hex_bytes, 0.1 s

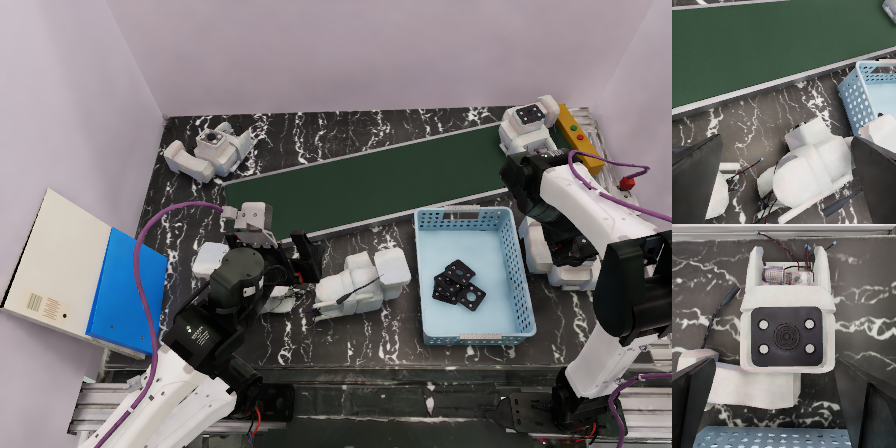R 423 833 461, 77 64 0, -2 3 -100, 88. L -110 737 410, 31 28 91, 92 -31 -22, 92. Camera 968, -4 85 52, 100 5 0

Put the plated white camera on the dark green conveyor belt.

7FB800802800800800097800800800800800800000
